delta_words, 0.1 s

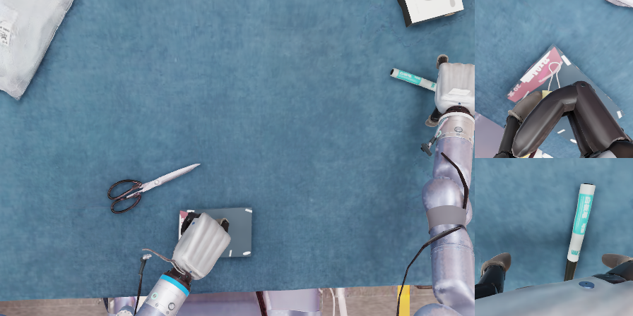R 445 899 145, -1 100 -3, 20 3 98, 104, tips -13 69 146, -15 167 138, -22 84 85, -39 81 76, -54 84 60. L -29 920 -134, -1 100 0, 71 1 70, 31, tips 4 99 121, 21 130 141, 26 84 89, 39 86 72, 55 87 60. Camera 946, 5 100 2, 100 -5 0

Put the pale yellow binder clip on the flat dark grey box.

R right 0 L right 0 tipaway 0 open 10t500500500i500501500
